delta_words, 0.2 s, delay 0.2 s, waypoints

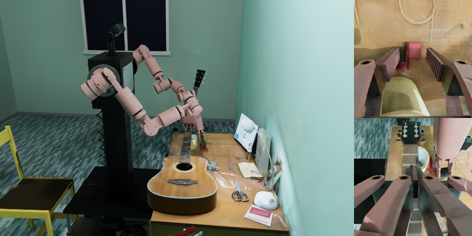R 72 707 1741, 4 77 64, 100 1 -8, 0. L 170 837 1788, 23 95 -23, -10 -21 -97, 46. Camera 867, 0 34 94, 100 0 0

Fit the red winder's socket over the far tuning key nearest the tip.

R right 0 open 1 L right 3 down 8 near 3 tipaway 0 close 11
